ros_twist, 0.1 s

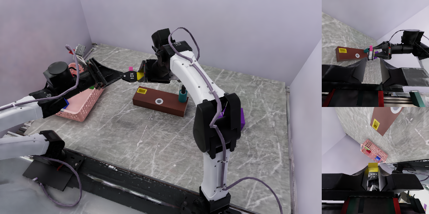R 329 61 238, 30 50 -81, -79 -35 -51, 30. L 278 133 270, 86 -51 1, -33 -54 77, 46. Camera -211 -204 799, 59 21 -78, 33 -95 -1

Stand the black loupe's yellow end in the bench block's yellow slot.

right_twist: {linear: {x: 0.000, y: 0.003, z: 0.009}, angular: {x: 0.01, y: 0.02, z: 0.01}}
right_gripper: {position: 0.000}
left_twist: {linear: {x: 0.004, y: 0.001, z: -0.004}, angular: {x: 0.00, y: 0.00, z: 0.00}}
left_gripper: {position: 0.046}
